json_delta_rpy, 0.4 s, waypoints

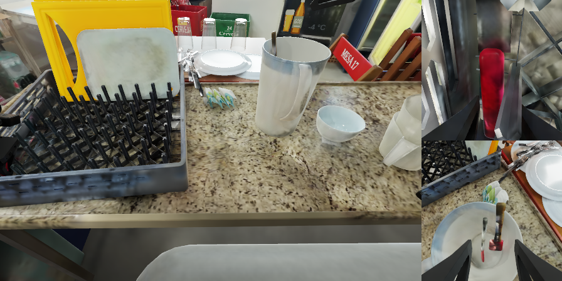R 602 -182 339, 32 66 -68, 90 -44 0, 44. L 365 556 39, -3 22 -97, 12 -97 -22, 30. Base. Camera 63 60 447, 71 -1 -71, -1 -100 1

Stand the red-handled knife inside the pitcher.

{"right": {"position": {"x": 0.0, "y": 0.1, "z": -0.1}, "rotation": {"roll": -0.1, "pitch": -0.3, "yaw": -0.4}, "grip": 0.50}, "left": {"position": {"x": 2.1, "y": 0.0, "z": -0.3}, "rotation": {"roll": -0.2, "pitch": 0.0, "yaw": 0.1}, "grip": 0.33}, "base": {"forward": -0.1, "left": -0.1, "turn_left": 0.0}}
